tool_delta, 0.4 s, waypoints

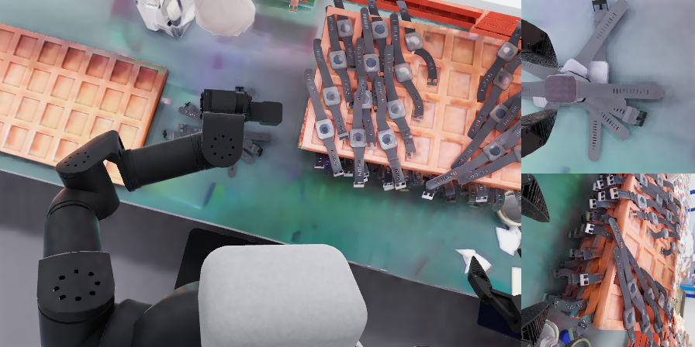R 481 887 -2, -12 59 80, 99 -1 15, 92. L -107 1051 303, -13 99 5, -4 5 -100, 52. Camera 1122, 0 98 18, 100 0 0

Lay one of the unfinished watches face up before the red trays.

L500501518499500500459
